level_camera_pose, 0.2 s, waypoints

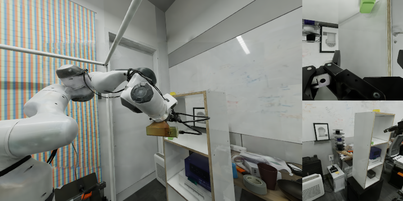R 97 114 552, 36 44 82, -92 0 40, 88. Camera 253, 0 -4 100, 100 6 0
R524528388536544582408500540088

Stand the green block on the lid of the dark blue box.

R522544392537535586408500539088
